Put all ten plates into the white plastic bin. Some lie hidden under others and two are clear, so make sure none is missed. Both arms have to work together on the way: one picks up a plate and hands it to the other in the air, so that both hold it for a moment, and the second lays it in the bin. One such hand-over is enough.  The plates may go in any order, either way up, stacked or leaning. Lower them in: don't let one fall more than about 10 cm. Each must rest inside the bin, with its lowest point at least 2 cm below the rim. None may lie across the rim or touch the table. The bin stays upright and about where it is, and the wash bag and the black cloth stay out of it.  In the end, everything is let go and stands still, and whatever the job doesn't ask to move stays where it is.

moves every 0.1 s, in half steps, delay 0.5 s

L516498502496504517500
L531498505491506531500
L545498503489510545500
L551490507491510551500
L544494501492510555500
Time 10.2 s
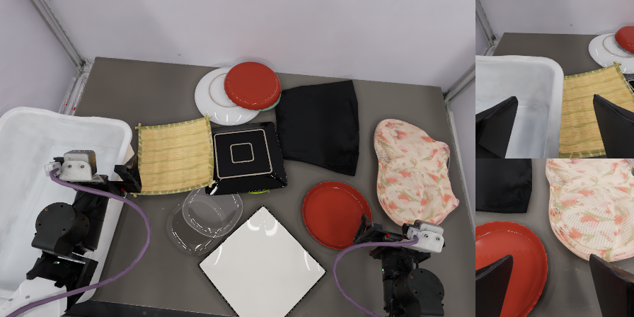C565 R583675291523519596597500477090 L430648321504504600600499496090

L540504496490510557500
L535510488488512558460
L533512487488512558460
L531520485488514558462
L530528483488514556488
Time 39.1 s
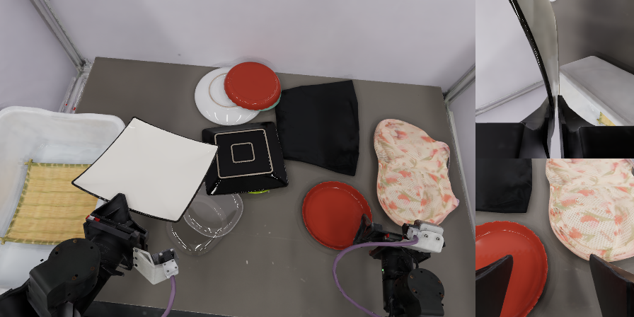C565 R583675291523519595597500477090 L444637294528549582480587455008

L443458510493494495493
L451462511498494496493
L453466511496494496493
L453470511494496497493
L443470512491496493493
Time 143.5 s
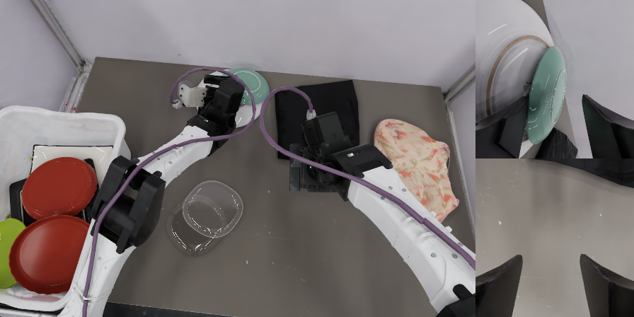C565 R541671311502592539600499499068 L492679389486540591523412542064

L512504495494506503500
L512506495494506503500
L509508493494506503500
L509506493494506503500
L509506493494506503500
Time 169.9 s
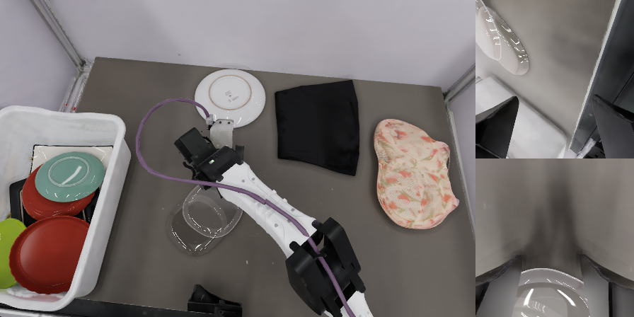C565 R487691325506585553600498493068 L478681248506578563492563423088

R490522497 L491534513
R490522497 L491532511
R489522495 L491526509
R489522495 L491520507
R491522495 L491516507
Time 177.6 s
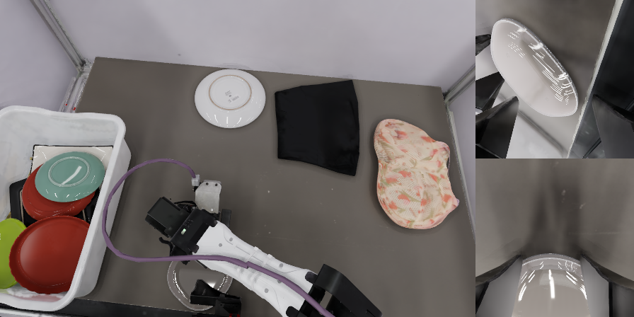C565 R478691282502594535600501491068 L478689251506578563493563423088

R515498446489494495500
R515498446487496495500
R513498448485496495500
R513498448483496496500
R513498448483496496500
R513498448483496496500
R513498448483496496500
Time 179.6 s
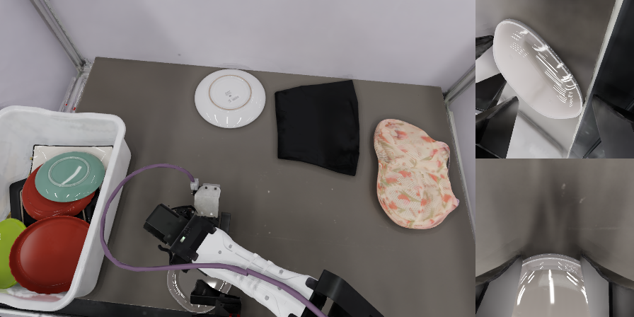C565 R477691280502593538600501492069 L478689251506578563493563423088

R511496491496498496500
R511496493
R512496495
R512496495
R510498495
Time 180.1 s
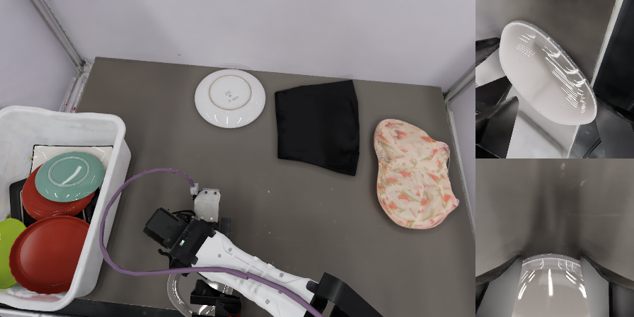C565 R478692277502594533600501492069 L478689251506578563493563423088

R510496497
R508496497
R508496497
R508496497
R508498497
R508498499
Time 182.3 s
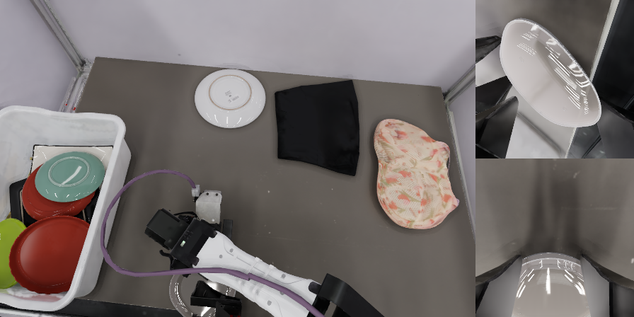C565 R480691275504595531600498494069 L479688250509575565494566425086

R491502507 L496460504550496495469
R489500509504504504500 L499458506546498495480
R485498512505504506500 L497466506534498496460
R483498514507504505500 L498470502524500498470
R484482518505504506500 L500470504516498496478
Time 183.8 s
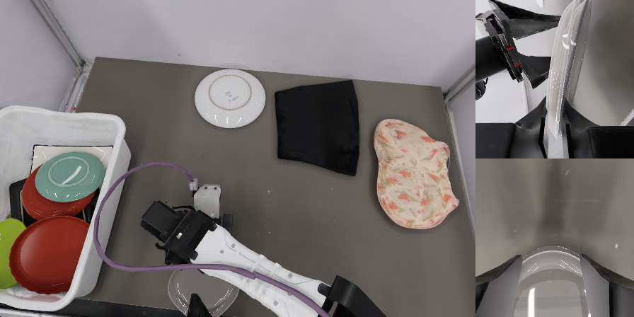C565 R481683276506596528600496495069 L477672252510525596495597475012

R565446548514492515500 L498472520
R566448552518494516500 L501486510
R564448554520492516500 L504498502
R566448554520494516500 L504504500
R566448554522492516500 L504504498
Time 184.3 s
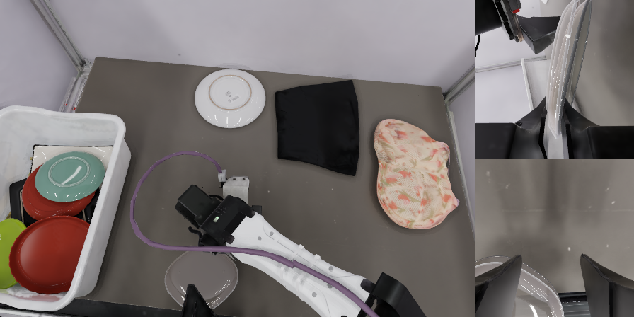C565 R498680278510597524600491496069 L476665257508527596499596473012

R568452551522494516500 L502504498
R569456549522492514500 L502504498
R570458551524494514500 L502504500
R568458551526492513500
R543464546523494512500
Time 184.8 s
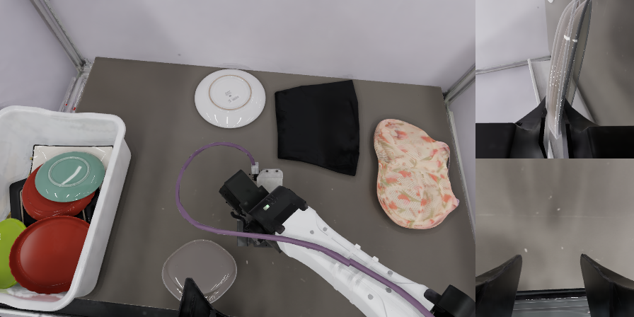C565 R516676281508597523600492498069 L476661258508526596496596474012

R535464547523494512500
R529464545525494511500
R533468543523496510500
R535466543525498509500
R519464546525498509500
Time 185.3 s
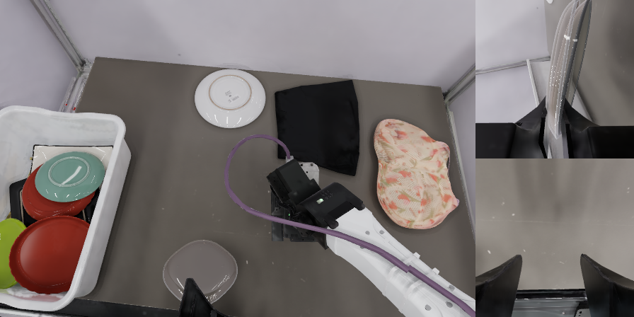C565 R533673283506597524600494500069 L476662258509527596497596474012

R512468543523498510500
R510470541523498510500
R512470541523500510500
R514468541525500509500
R512466543525500509500
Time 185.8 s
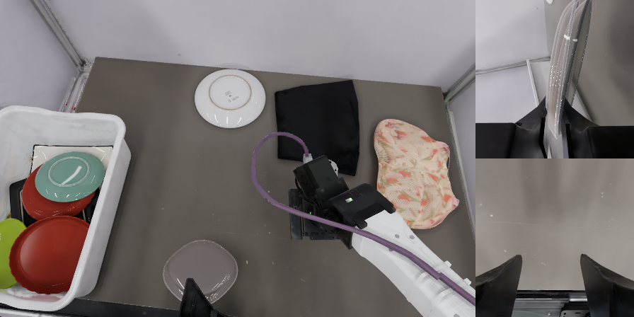C565 R541672284505597525600495502069 L476662258509527596497596474012

R512468543525500509500
R508470541523502508500
R502470542523502508500
R498470540523502508500
R496470541523502508500
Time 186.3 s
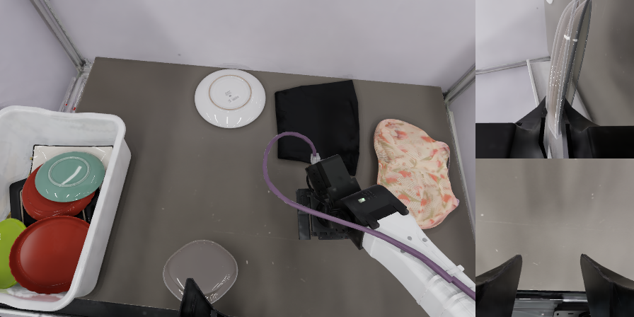C565 R545672284503597525600496503069 L476662258509527596497596474012

R496470541523502508500
R496470541523502508500
R496472539523502508500
R495480531517502506500
R494488521510500503500
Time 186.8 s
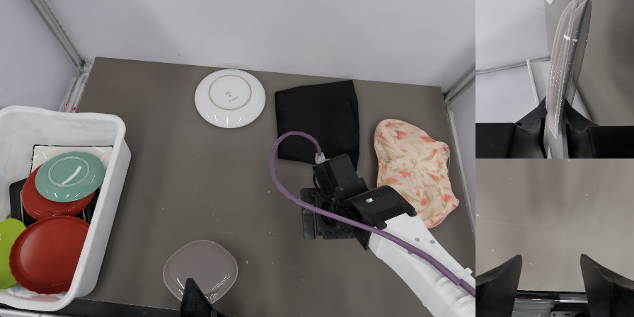C565 R546672285503597525600496504069 L476662258509527596497596474012

R497498510
R498502504
hold
hold
hold
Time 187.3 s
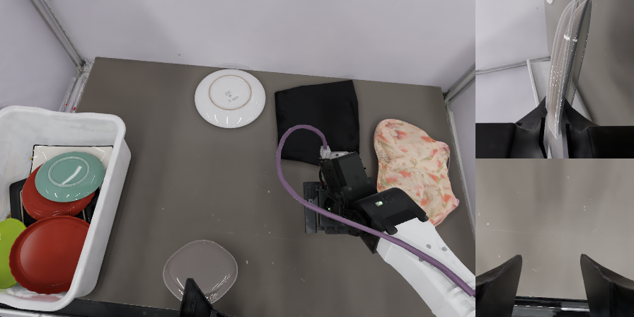C565 R546668289500594534600499502069 L476662258509527596497596474012

hold
L473464509496494500490
L446428520490486503490
L421396532486480501490
L402378540480476502490
L394384545476476502490
L392396547473478507490
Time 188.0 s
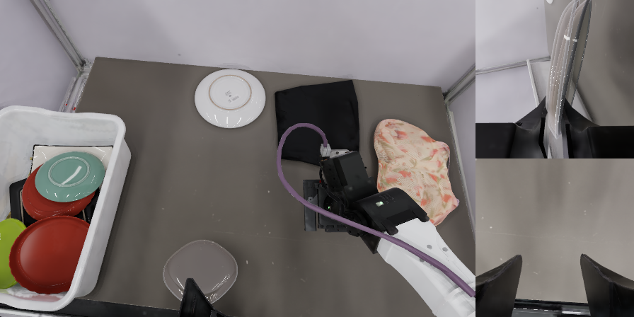C565 R546668290500593536600499503069 L476662258508527596497596474012

L395408551472480505490
L395414553472482503490
L411434551474488501490
L429450552476494498490
L453466549479500494490
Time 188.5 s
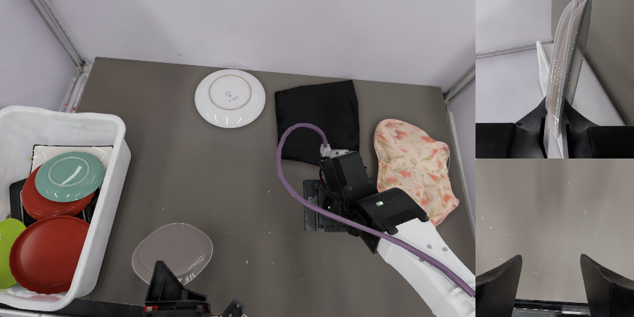C565 R546668290500593536600499503069 L462644266498531595503595469012

L465476552483504492490
L472482557487506487490
L478488557488508485490
L478496563492512485490
L483498568494516483490
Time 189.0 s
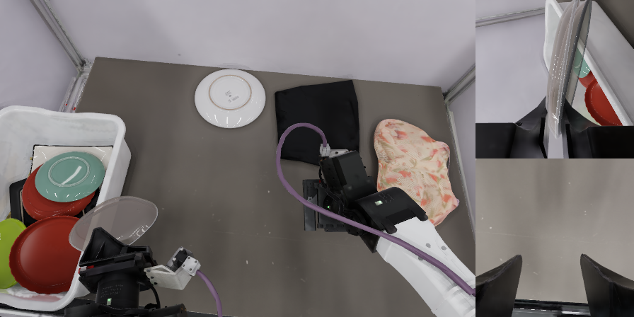C565 R546668290500594535600499503069 L440629278482540590508592461012

L490500563498518482490
L493496569504522479490
L493496573508526479490
L497496573512526479490
L490490575516526480490
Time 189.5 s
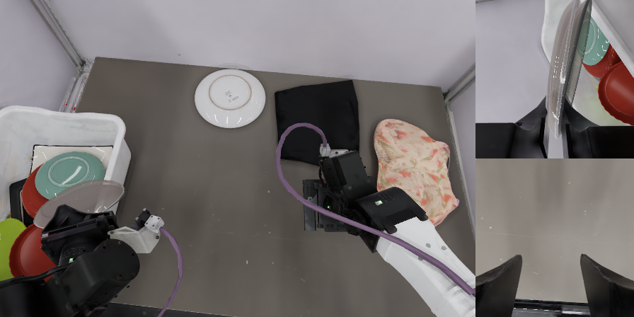C565 R546668290500594535600499503069 L423627287472548583512588454012

L490486581522530482490
L489480584524530481490
L481476584528530483490
L481472588533534487490
L477472591535536488490
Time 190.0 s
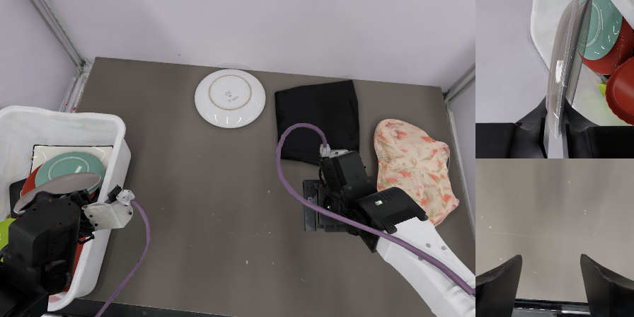C565 R546668290500594535600499503069 L411632294470554579515584449012

L496462579533534491490
L494454579535536492490
L488450582540536496490
L466456584540536496490
L477454571538530498490
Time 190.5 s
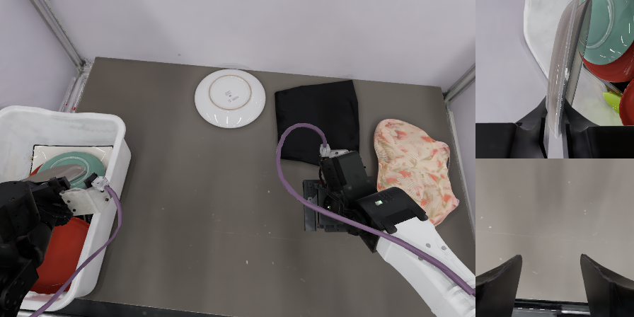C565 R546668290500594535600499503069 L398638301472556578519583447012

L484454574540536500490
L484452574543538504490
L472462575543538504490
L477478565539532506490
L502484560539532506490
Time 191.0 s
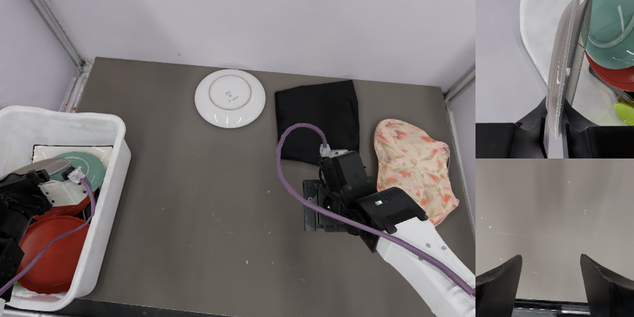C565 R546668290500594535600499503069 L386643307476556579520583448012

L523492546537532506540
L531502531533528505540
L532514517510526501540
L526510513496522500512
L522506514482522498508
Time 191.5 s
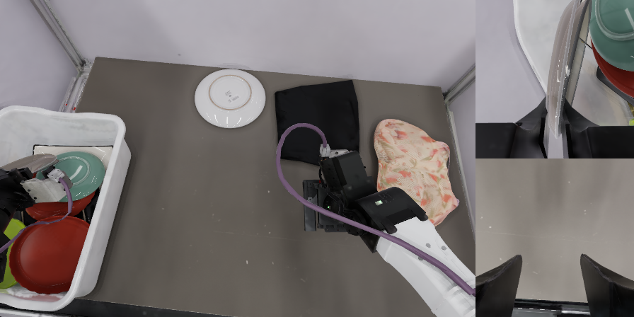C565 R546668290500594535600499503069 L375650312480552583519585452012

L521520508471520495500
L518502514465516496500
L516488516463514494500
L516476518461514494500
L518476516459512492500
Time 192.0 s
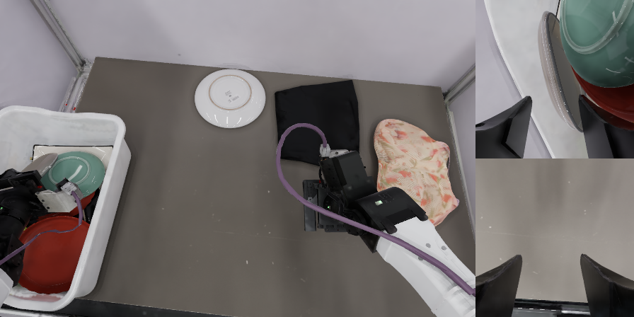C565 R546668290500594535600499503069 L377661311485555582516584447058

L523456492471512491500
L527434467485510491500
L529404453499510492500
L529376453509510493500
L522356476516510494500
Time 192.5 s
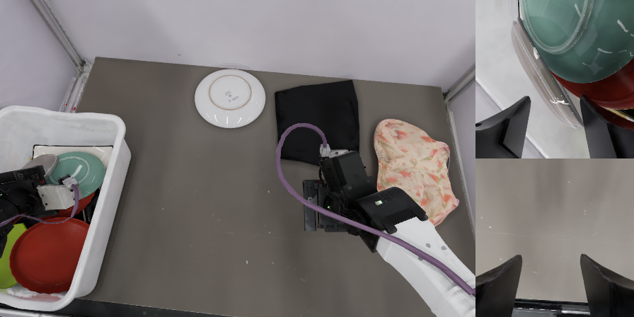C565 R546668290500594535600499503069 L376665310487576563516564425060

L523362492515510492500
L526396503511512489500
L529424509511512487500
L527454511511512487500
L526470517511512487500
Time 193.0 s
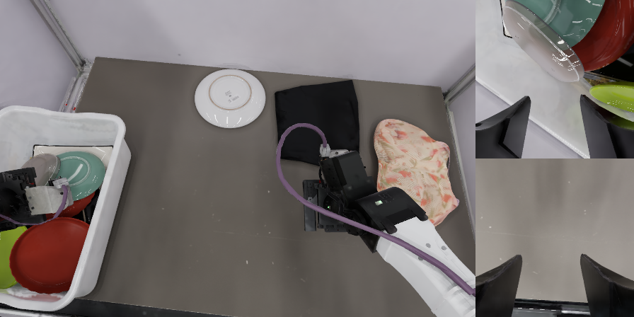C565 R546668290500594535600499503069 L377652301487585552516553417060

L525474524515512488500
L521472528517510488500
L519468532519510490500
L519468532519510490500
L519470532519510490500
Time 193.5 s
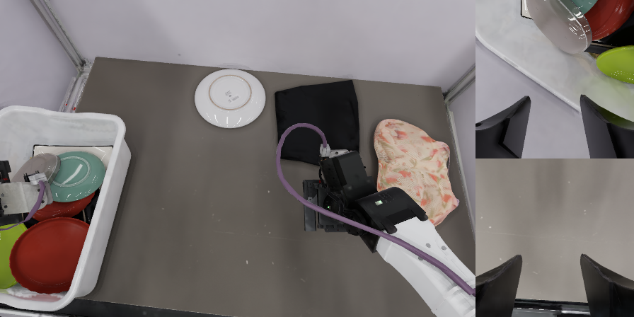C565 R546668290500594535600499503069 L378640298487585550516552416060

L519480526515510490500
L514488521511508493500
L510492515510506495500
L505494512506504497500
L503496506
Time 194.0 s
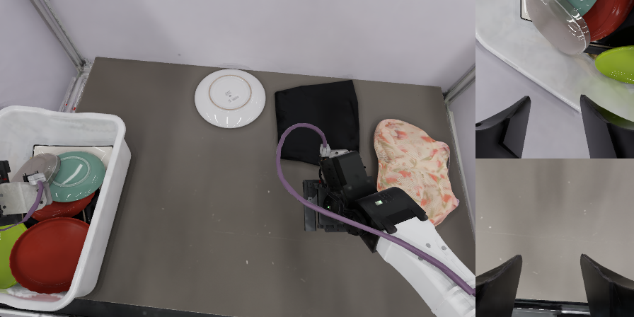C565 R546668290500594535600499503069 L378639298489585551515552416060

hold
hold
hold
hold
L524498516498502502500
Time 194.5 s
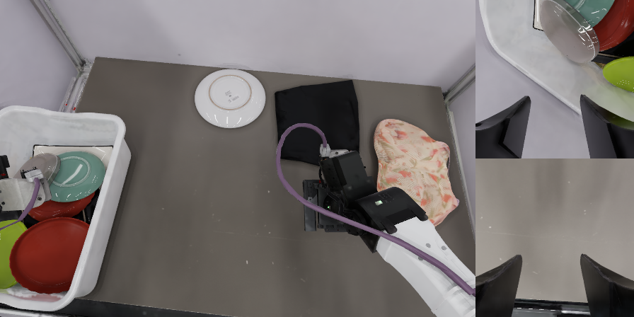C565 R546668290500594535600499503069 L381637301494583556515556419060

L549496531496506502500
L569492545494508503500
L554496535494502503500
L547500529494496503500
L549502527492494503500
L562498536492496503500
L549498529494496503500
L547502525492494503500
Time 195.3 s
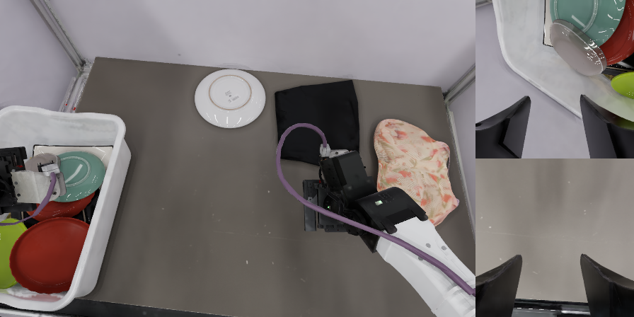C565 R546668290500594535600499503069 L391635308499582557506557418060

L549504523492492505500
L566500531492496505500
L553506523492496505500
L548506519492492505500
L548506519494492505500
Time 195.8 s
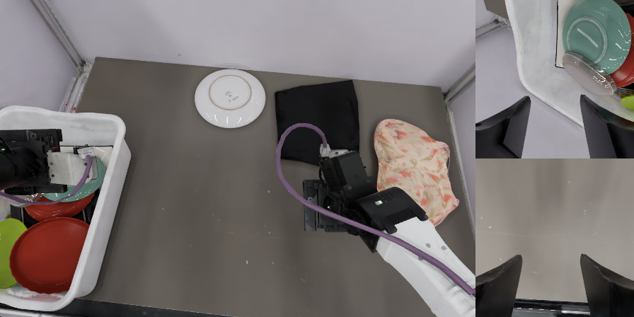C565 R546668290500594535600499503069 L402635315502583555503555417060

L565504525494496505500
L552506519494496505500
L550508519494494505460
L550508519495492507460
L565506525497494506460
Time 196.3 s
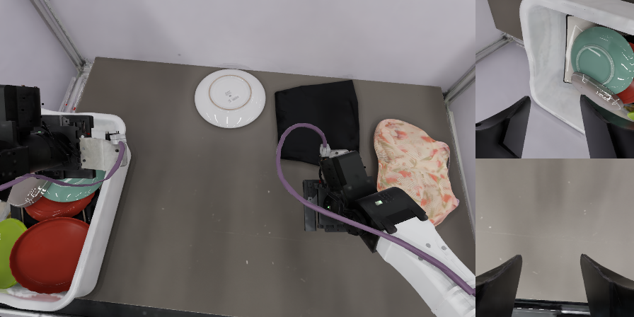C565 R546668290500594535600499503069 L415634322503584554499554416060

L554508517497494506485
L550512515497494506490
L550510517497492506500
L563508526499494506500
L552510521497494506500
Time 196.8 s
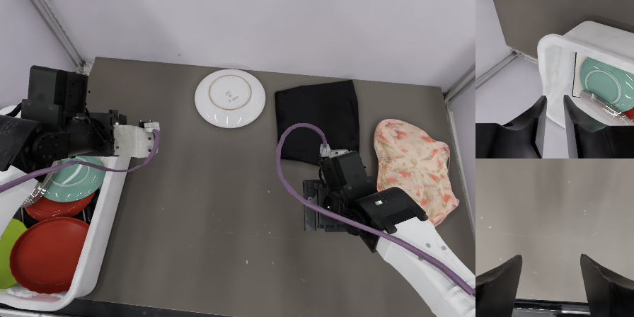C565 R546668290500594535600499503069 L429634329506584553495554416019

L552516517497494506500
L550514519497494506500
L563512524499494506500
L552514519499494506500
L550520517499494508500
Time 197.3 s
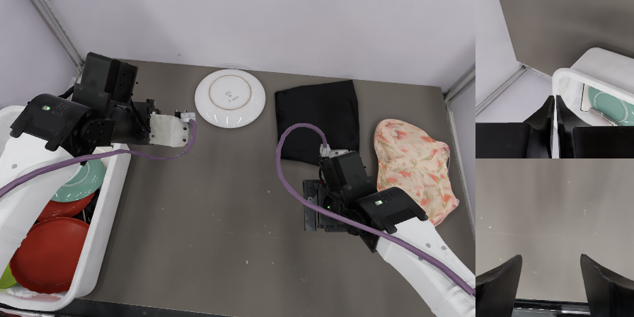C565 R546668290500594535600499503069 L444635335507584553492554416004

L548520521499494508500
L559518530501494508500
L549518523501494508500
L546526521499494508500
L545526524499494508500
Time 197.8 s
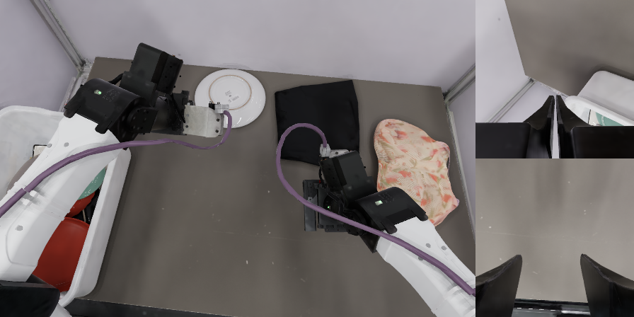C565 R546668290500594535600499503069 L458637342509584553491554416004

L552524535501496508500
L556536536503498508500
L554548535501498508500
L545550531501498508500
L540552538505500506500
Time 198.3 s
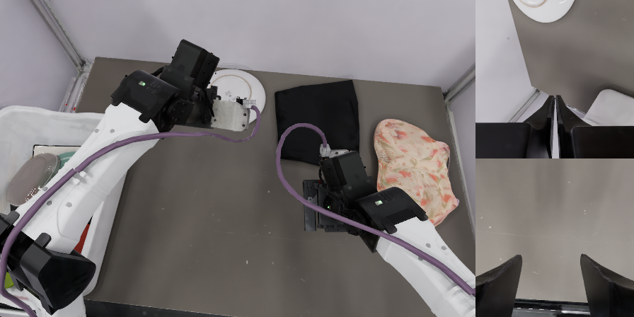C565 R546668290500594535600499503069 L470640348510584554489555417004

L534558539507502505500
L533562545511504505500
L530546541513504505500
L531550547514506503500
L529554551514508503500
